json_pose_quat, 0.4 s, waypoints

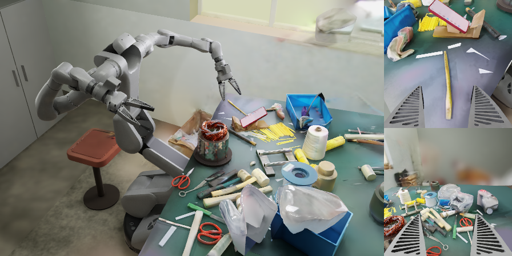R 270 -334 413, 93 0 -36, -1 -100 -1, 119. L 417 570 63, 49 -31 -81, -69 -71 -14, 111. Camera 899 -1457 1226, -29 77 -56, 94 35 0
{"right": {"position": [0.270, -0.334, 0.413], "rotation": [0.003, -0.824, 0.008, -0.566], "gripper": 0.119}, "left": {"position": [0.417, 0.570, 0.063], "rotation": [0.049, 0.873, -0.381, 0.301], "gripper": 0.111}}

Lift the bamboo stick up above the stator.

{"left": {"position": [0.433, 0.558, 0.054], "rotation": [0.072, 0.882, -0.364, 0.291], "gripper": 0.090}}
